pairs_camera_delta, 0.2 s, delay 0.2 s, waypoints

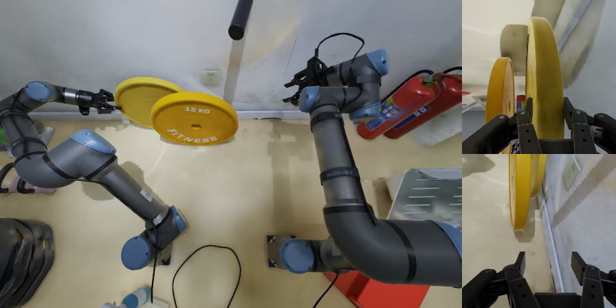R 226 -249 756, -64 3 77, 14 -98 16, 61. L -581 -258 966, 84 6 54, -16 -92 36, 41. Camera 1026, -1 -40 -92

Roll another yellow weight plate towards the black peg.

R: rotation rx=+0.0 ry=+0.0 rz=-0.1 grip=+1 | L: position x=+0 y=+0 z=+2 rotation rx=+0.0 ry=-0.1 rz=-0.1 grip=-40
